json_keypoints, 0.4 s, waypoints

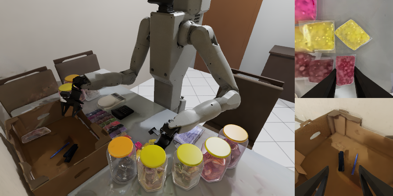R 773 -148 229, 73 44 -52, 52 -85 0, 58. L 470 288 13, 0 -26 -96, -100 1 0, 33. Camera 1000 658 828, -62 -55 -57, -67 75 0
{"right": {"points": [685.1, -201.2, 291.7, 752.1, -114.6, 229.0, 792.9, -181.3, 229.1]}, "left": {"points": [470.2, 319.6, 129.1, 443.3, 288.1, 13.4, 496.4, 287.8, 13.3]}}

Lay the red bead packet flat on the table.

{"right": {"points": [679.3, -205.1, 299.4, 745.0, -115.2, 239.6, 788.0, -181.9, 239.2]}, "left": {"points": [469.8, 320.2, 129.0, 451.9, 288.6, 13.2, 487.3, 288.4, 13.2]}}
